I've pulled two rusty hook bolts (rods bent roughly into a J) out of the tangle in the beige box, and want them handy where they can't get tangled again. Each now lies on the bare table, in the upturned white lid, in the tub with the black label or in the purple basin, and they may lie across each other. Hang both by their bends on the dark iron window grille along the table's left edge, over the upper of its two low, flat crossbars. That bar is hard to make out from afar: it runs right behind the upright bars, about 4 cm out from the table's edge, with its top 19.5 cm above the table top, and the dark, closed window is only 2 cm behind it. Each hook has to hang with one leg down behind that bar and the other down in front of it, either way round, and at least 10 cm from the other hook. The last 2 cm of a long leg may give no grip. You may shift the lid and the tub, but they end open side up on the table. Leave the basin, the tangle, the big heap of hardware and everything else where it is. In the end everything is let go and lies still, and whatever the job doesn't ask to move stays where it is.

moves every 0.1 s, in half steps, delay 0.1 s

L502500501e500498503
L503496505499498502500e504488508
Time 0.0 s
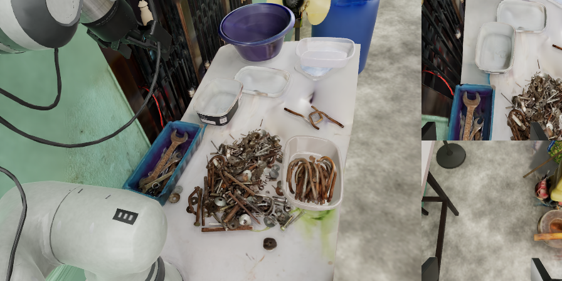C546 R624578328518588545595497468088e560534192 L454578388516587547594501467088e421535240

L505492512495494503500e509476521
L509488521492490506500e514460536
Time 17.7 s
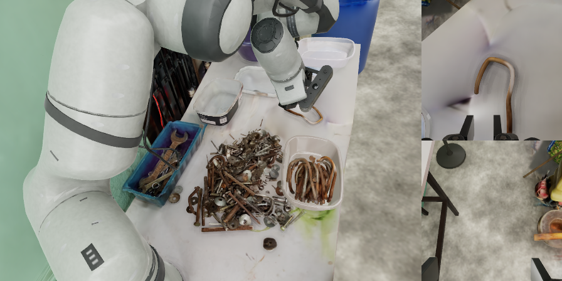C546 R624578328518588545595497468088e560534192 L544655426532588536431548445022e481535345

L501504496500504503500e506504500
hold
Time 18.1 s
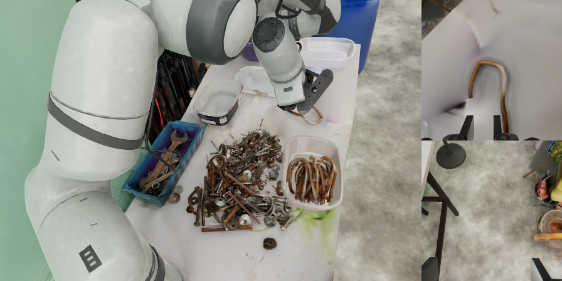C546 R624578328518588545595497468088e560534192 L544655425531588536429546447022e481535345

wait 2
L503524505494504498500
L505546510490510494500
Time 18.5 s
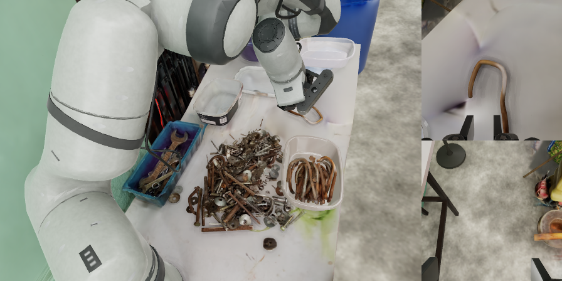C546 R624578328518588545595497468088e560534192 L545656425532588535429547447022e480536347

L504562517486510491500
L503554518486510491500
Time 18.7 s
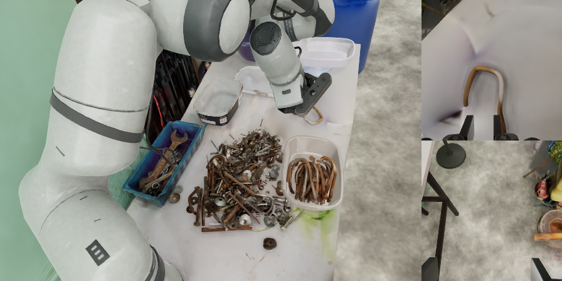C546 R624578328518588545595497468088e560534192 L544663427535589530429546447022e477540353

L510530506492508494500
L516522500494504495500
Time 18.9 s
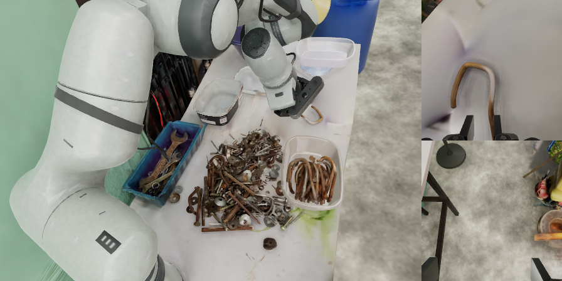C546 R624578328518588545595497468088e560534192 L545667428538589525428546448022e475544358

L510524501497502497500
L506526505497504497500
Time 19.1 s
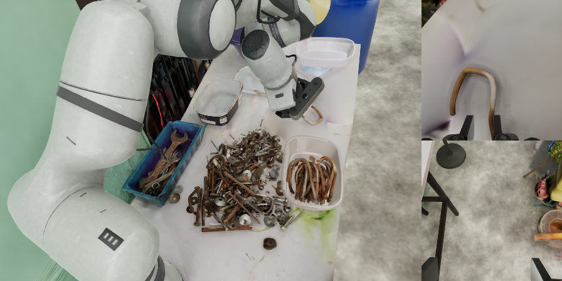C546 R624578328518588545595497468088e560534192 L546668427539589524428546448022e474546360

L500518506
L502512504
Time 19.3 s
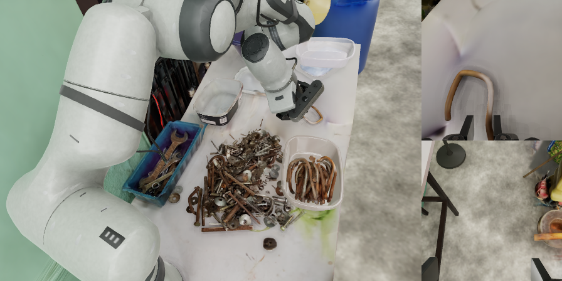C546 R624578328518588545595497468088e560534192 L546671428540589523428546448022e474548361

L504510501
L507516498
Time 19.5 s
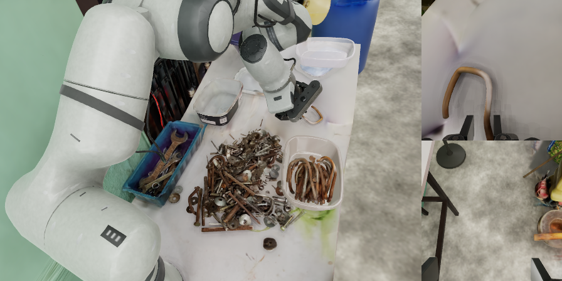C546 R624578328518588545595497468088e560534192 L546671428540589523428546448022e474549362

L504518501
L503516503
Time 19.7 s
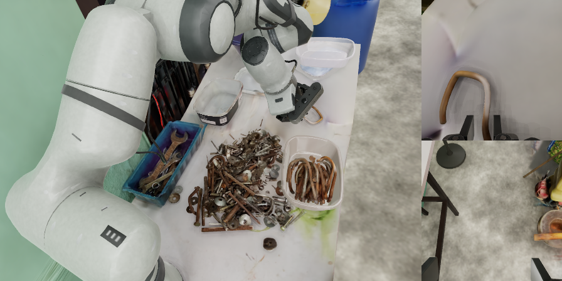C546 R624578328518588545595497468088e560534192 L546672428540589523428546448022e474549362

L500500500
hold
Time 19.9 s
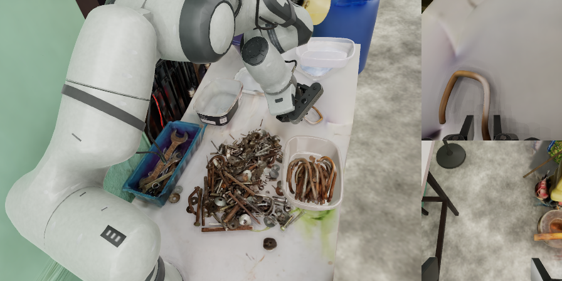C546 R624578328518588545595497468088e560534192 L546673428540588523428547448022e474549362

L495490496
L497492497
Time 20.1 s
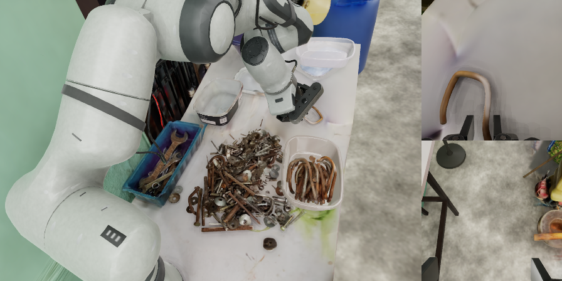C546 R624578328518588545595497468088e560534192 L546672428540588523428546448022e474549362

L497494497
L498502499
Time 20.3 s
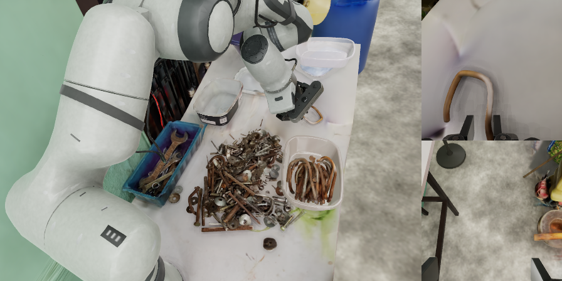C546 R624578328518588545595497468088e560534192 L546671428541588523428547449022e473548362

hold
hold
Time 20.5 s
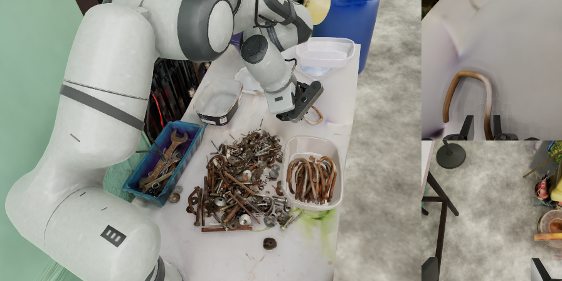C546 R624578328518588545595497468088e560534192 L546671428540588523428546448022e474548362

hold
hold
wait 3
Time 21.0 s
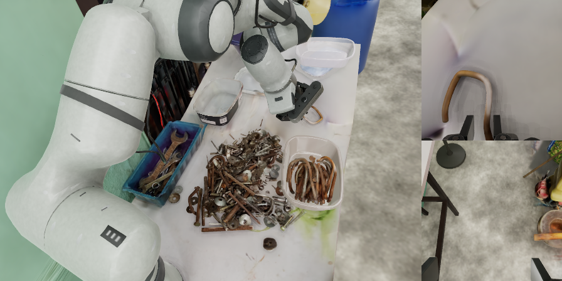C546 R624578328518588545595497468088e560534192 L546671428540589523428546448022e474548362

hold
L498502499503498503500
L498504499506494505500
L498504496508492506500
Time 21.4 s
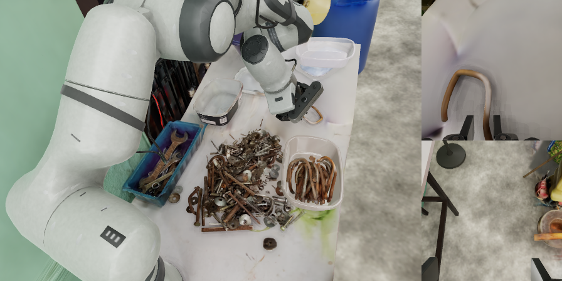C546 R624578328518588545595497468088e560534192 L545672428539589525428546448022e475548360

L501500493506494508500
L496498499503496505500
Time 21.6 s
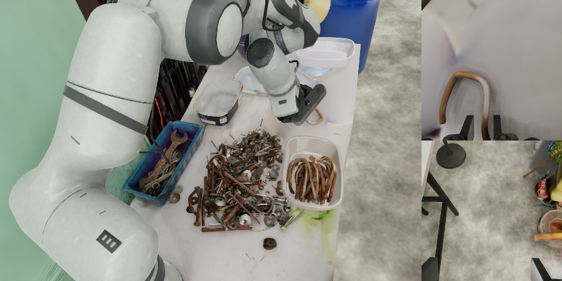C546 R624578328518588545595497468088e560534192 L546672427536589528428545447022e478547358

L496500502
L496500502
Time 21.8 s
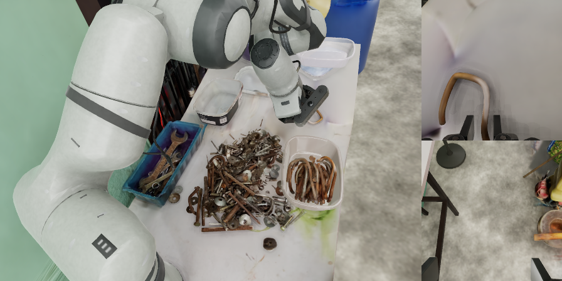C546 R624578328518588545595497468088e560534192 L546672427535589529428545447022e480547357

L495500503
hold
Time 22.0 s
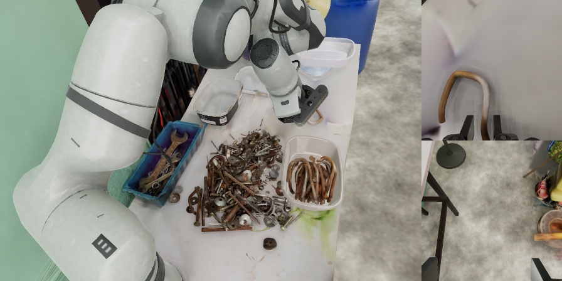C546 R624578328518588545595497468088e560534192 L546672427535589529428545447022e480547357

hold
hold
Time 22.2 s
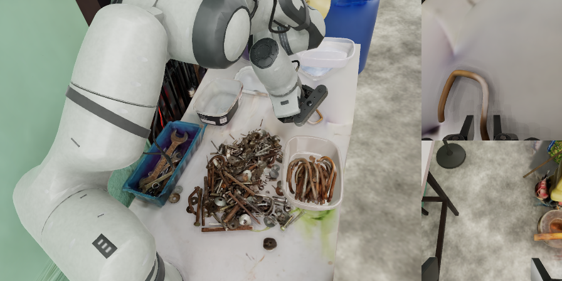C546 R624578328518588545595497468088e560534192 L546672427535589528428545447022e479547357

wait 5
L502504501501500498491
L503506503501500498491
L502506501500500500494
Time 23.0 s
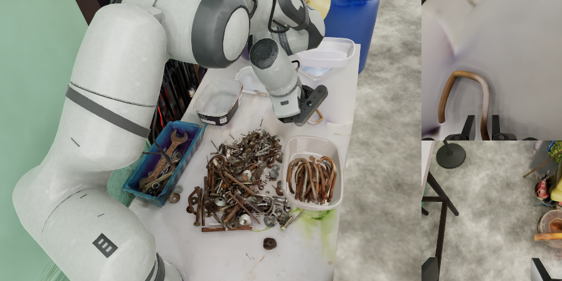C546 R624578328518588545595497468088e560534192 L546672428535589529428546447012e479547357

hold
hold
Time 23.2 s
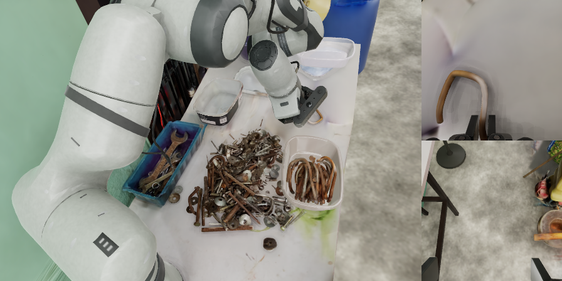C546 R624578328518588545595497468088e560534192 L546673428535589529428545447013e479547357

hold
hold
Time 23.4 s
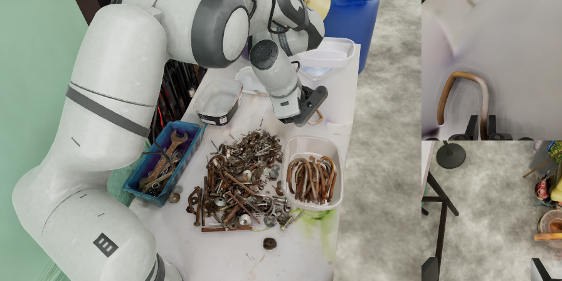C546 R624578328518588545595497468088e560534192 L546673428535589529428545447013e479547357

hold
hold
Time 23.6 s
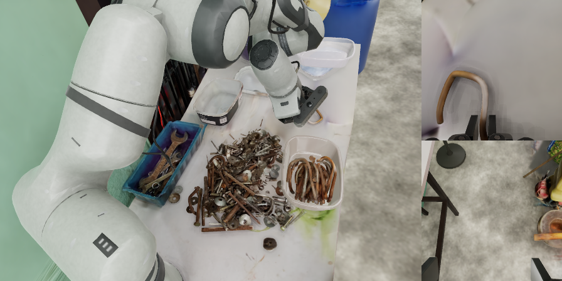C546 R624578328518588545595497468088e560534192 L546673428535589529428545447013e479547357

hold
hold
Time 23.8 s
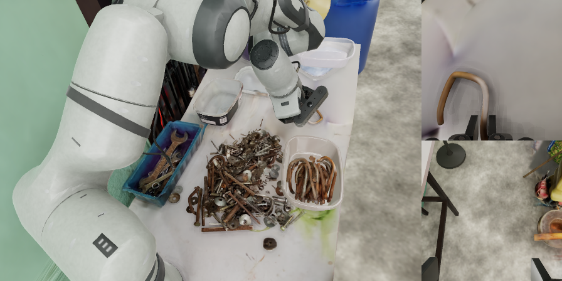C546 R624578328518588545595497468088e560534192 L546673428535589529428545447013e479547357

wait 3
L500500500500500500487
L500500500500500500487
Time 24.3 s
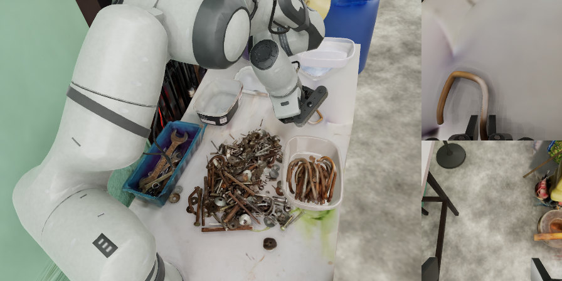C546 R624578328518588545595497468088e560534192 L546673428535589529428545447011e479547357

L500498500500500500490
L498500499500500500493
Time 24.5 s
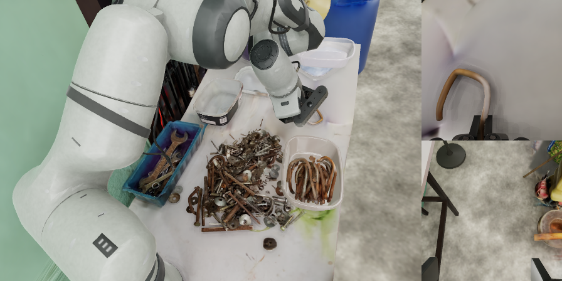C546 R624578328518588545595497468088e560534192 L546673428535589529428545447007e479547357

L495466496500500500493
L490432494500500500493
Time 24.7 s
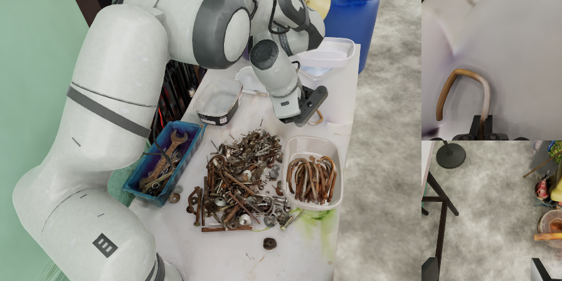C546 R624578328518588545595497468088e560534192 L546672427535589528428545447007e479546356

L480406493503492497493
L473412495502486494493
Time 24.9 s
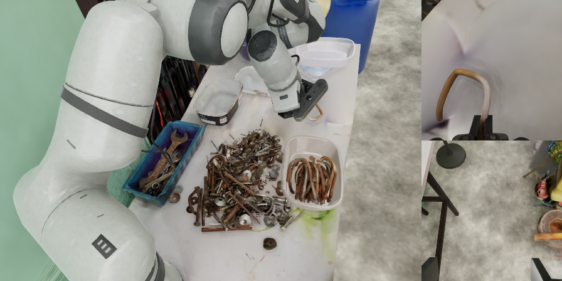C546 R624578328518588545595497468088e560534192 L545661427536589529430546446007e477540353

L462448499503476490493
L458466509503466484493
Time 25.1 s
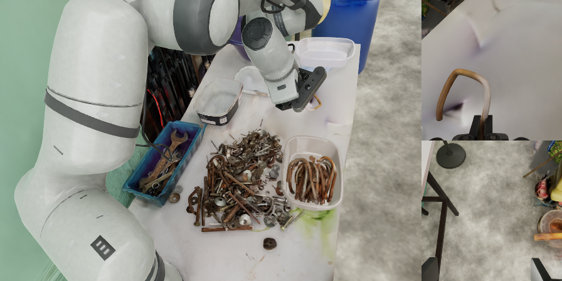C546 R624578328518588545595497468088e560534192 L541655427536587533436549440007e474534350

L457478511504464483493
L460480510504466483493
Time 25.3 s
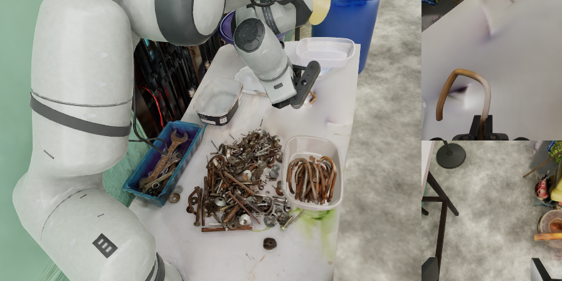C546 R624578328518588545595497468088e560534192 L536653429536585539448553433007e469530348

L464480512504464483493
L463484510504464483493
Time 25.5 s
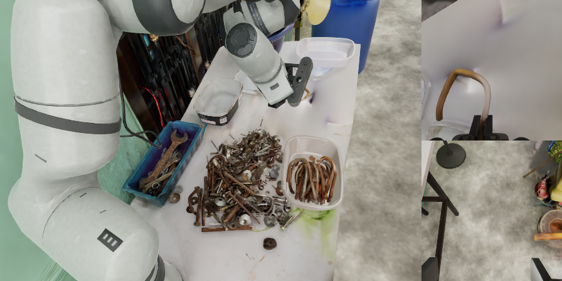C546 R624578328518588545595497468088e560534192 L533651430536582544461557427007e464526347

L461482509506466484493
L463480510507466482493
